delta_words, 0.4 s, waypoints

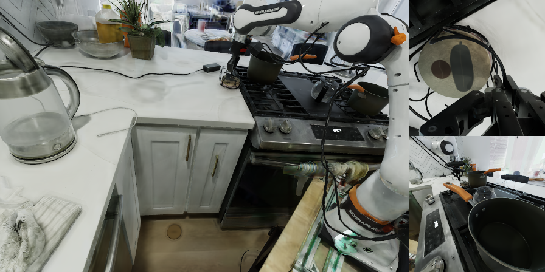R 181 383 974, -9 99 4, -40 0 -91, 6. Camera 465, 9 63 77, 99 -14 0

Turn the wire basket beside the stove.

R right 11 up 3 near 11 ccw 14 close 6
